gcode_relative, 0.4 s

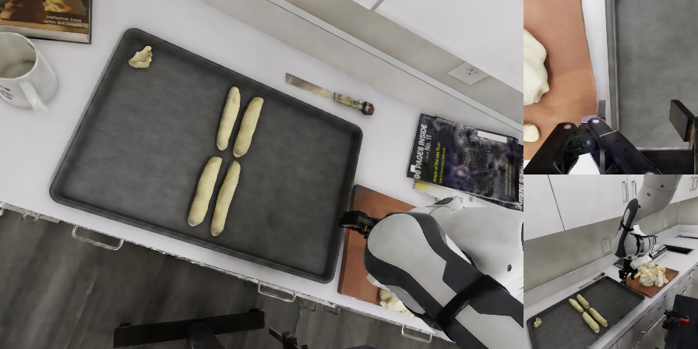R 458 -212 106, 11 4 -99, 40 91 8, 64. Camera 449 200 724, 19 -32 -93, -7 -95 32

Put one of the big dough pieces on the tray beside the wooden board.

G91 G1 X-29.9 Y-35.0 Z2.2 A-0.7 B2.3 C3.8 S63.6
